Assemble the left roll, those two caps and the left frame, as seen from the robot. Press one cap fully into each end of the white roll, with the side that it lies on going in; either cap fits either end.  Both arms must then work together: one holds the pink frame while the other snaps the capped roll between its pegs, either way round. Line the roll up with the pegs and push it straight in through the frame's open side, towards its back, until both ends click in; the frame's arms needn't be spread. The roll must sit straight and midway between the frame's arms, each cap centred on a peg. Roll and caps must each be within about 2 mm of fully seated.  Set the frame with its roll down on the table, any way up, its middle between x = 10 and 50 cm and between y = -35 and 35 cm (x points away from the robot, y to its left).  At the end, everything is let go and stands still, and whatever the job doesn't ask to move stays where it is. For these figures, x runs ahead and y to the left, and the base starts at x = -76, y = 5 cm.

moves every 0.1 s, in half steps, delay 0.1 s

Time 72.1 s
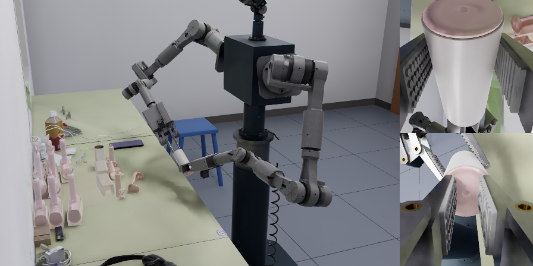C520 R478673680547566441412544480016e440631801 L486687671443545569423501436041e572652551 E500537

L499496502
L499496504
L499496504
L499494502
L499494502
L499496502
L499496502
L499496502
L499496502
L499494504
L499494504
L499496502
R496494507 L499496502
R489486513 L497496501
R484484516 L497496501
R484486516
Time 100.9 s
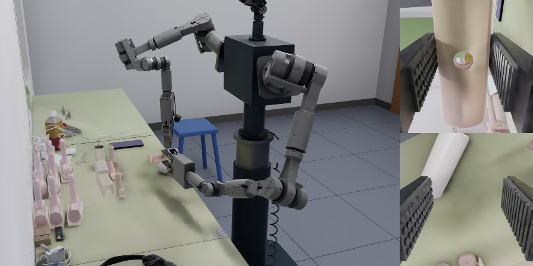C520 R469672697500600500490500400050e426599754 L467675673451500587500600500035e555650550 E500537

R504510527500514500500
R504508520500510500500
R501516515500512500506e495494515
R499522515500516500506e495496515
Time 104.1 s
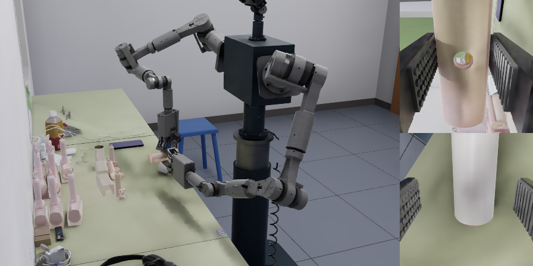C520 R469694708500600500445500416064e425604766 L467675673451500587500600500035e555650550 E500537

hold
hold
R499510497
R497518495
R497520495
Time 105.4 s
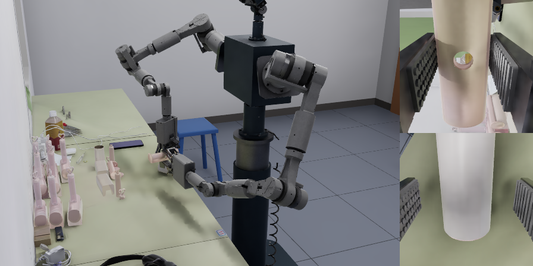C520 R467701707500600501445500417064e426606765 L467675673451500587500600500035e555650550 E500537

R501508498
R500508500
R500510500500500500495
R500510500500500500495
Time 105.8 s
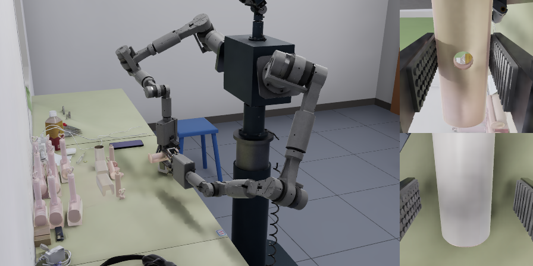C520 R467702707500600501444500417064e426607765 L467675673451500587500600500035e555650550 E500537

R500510500500498500495
R500510500
R500510500
R500508500
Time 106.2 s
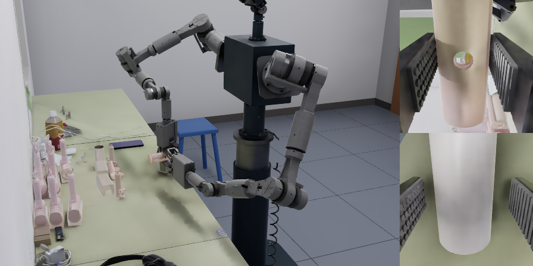C520 R467704707499600500445500417058e427608765 L467675673451500587500600500035e555650550 E500537

R500508500
R500508500
hold
hold
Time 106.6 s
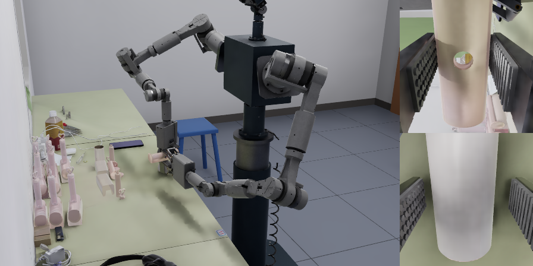C520 R467706707499600501445500417058e427609765 L467675673451500587500600500035e555650550 E500537

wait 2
R500502500
R502504501
R502504501500500500491
R500502500500500500491
R500502500500502500483
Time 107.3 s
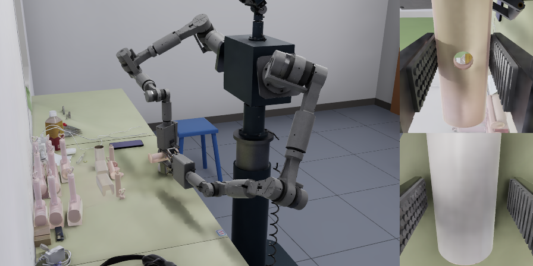C520 R467706707499600501445500416052e427609765 L467675673451500587500600500035e555650550 E500537

R500502500500502500483
R500500500500500500483
R498500499500500500483
R498500499500500500491
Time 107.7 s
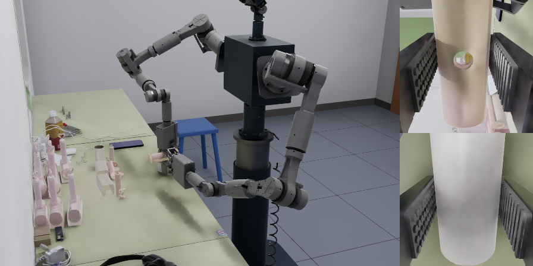C520 R467707707500600501445500416041e427610765 L467675673451500587500600500035e555650550 E500537

R500500500500500500491
R500488500498500499491 L504496501
R500478500496498501490 L508492503500502500490
R501474498 L509490503
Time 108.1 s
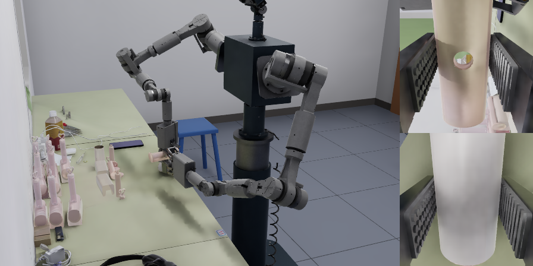C520 R468705707500600500446500416041e427609766 L467674673452500588500600500035e555649549 E500537

R498474499496498501490 L508490503500502500490
R499474496487494502490 L511486504500504500490
R499474496478490503490 L514482503500506500490
R500484500485492501490 L508488503
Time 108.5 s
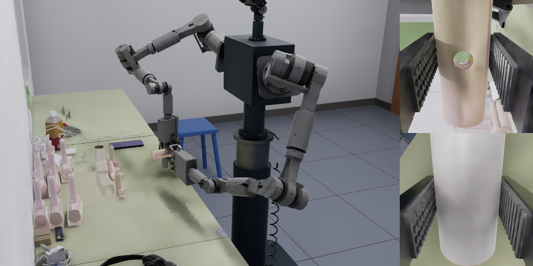C520 R468699706499600492449492414041e425605770 L470671674454500589500600500035e555648548 E500537

R497486501482492502490e487476538 L509488503500504500490
R499480496472488503490e487472557 L515482505
R498478499469486504490 L515480505500506500490
R498480499469486504490 L517478506500506500490
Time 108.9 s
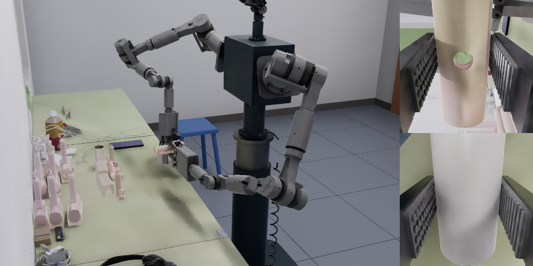C520 R468695704498596473456475414041e422598778 L473668675457500590500600500035e553647546 E500537

R500480500471486505490 L515480505500506500490
R494478504472484507490e487336420 L515480505500506500490
R492472497470482509490 L515480505500506500490
R502472501471484505490e499488542 L517476506500506500490
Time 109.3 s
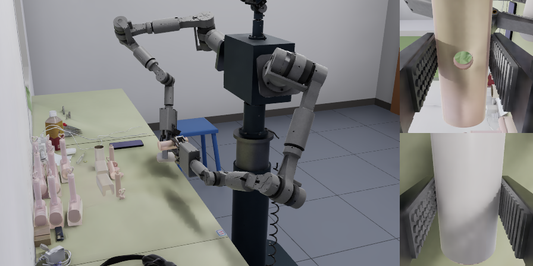C520 R467691703499587450466453419041e418574775 L476664676461500592500600500035e551643544 E500537

R504472501471486505490 L517476506498506499490
R504472499472488503490 L515476505
R501484503485494501490 L509484503500502500490
R500484500484496503490 L509488503502504501490
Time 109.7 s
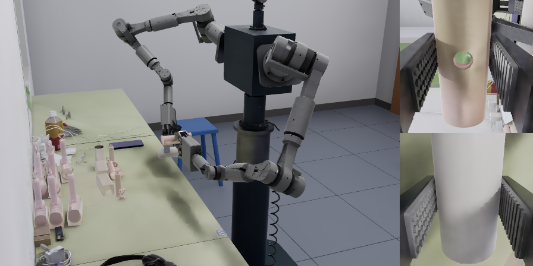C520 R469685702504575433476436427041e419575787 L479659678465500594500600500035e550634544 E500537

R504474495478492503490e514524577 L509484503
R502478501483492501490 L509484503498504499490
R499478497482492502490 L506492502
R501474498478492503490
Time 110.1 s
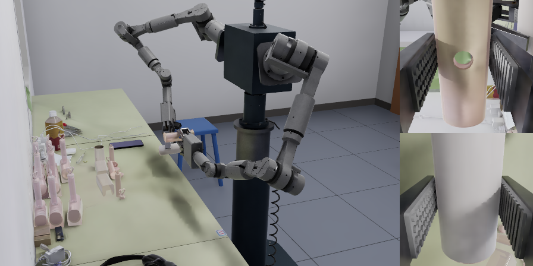C520 R470680700507564424482425436041e421579800 L481656678467500594500600500035e549632543 E500537

R500480500480494502490
R500480500480494502490e526526560
R501476496478492503490e536532567
R503480499482492504490
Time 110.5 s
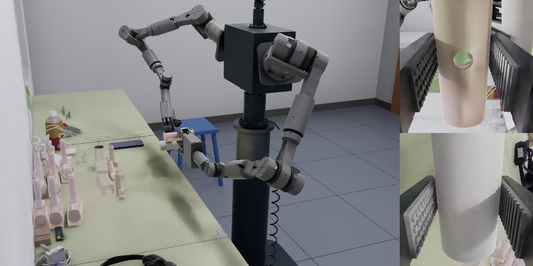C520 R471674699512550414487415449041e427585814 L481656678467500594500600500035e549632543 E500537

R503480499480492502490
R503478499478492501490
R496482501482494504490e531528532
R502482501480492504490e481492476
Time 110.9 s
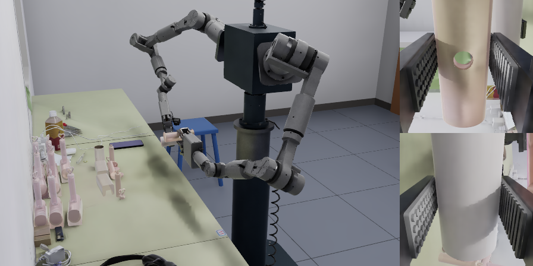C520 R471669697517536408491408462041e438595828 L481656678467500594500600500035e549632543 E500537

R510476497477488505490
R508478494480488504490
R504480495482490502490
R504480495484492503490
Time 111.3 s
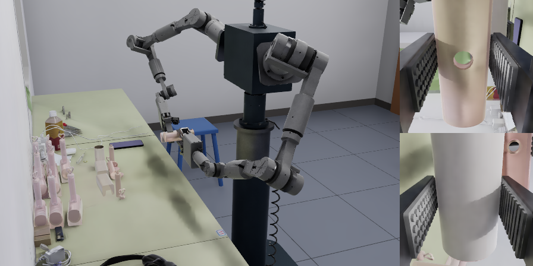C520 R472664697522522405495403477041e435594823 L481656678467500595500600500035e549632543 E500537

R504482495484494503490
R501486496486494504490
R501494498493496502490
R499494496496496501490
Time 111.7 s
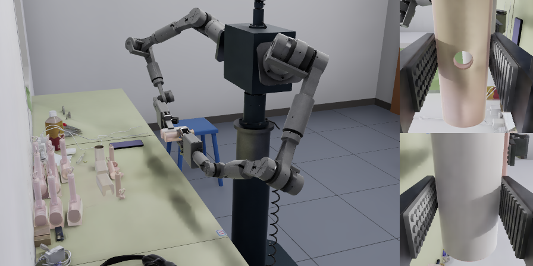C520 R472661696527512404498401487041e433596819 L481656678467500595500600500035e549632543 E500537

R503488492491496501490
R503490492491496501490
R502492494493496502490
R502492494493498502490
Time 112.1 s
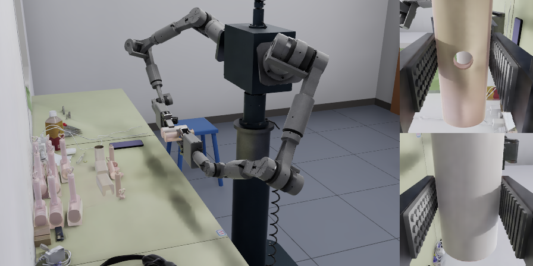C520 R473659695529507405499400493041e433597817 L481656678467500595500600500035e549632543 E500537

R501494496494498500490
R502496494
R503498492
R503496492497500501490
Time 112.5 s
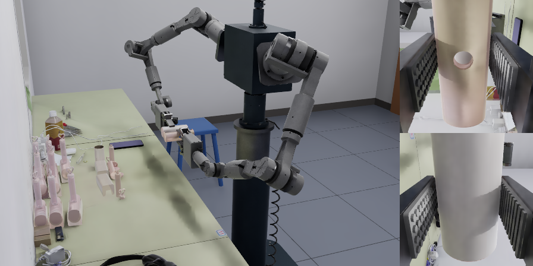C520 R474658694531504405500400496041e433598815 L481656678467500595500600500035e549632543 E500537

R501496490
R501498490
R503498492498498499490
R503498492
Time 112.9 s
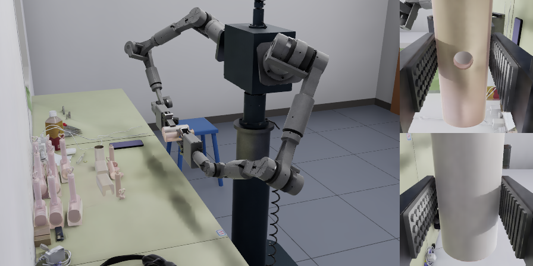C520 R475658692531503405499400497041e433599814 L481656678467500595500600500035e549632543 E500537

R503498491
R503496492497500501490
R501498496
R500500500
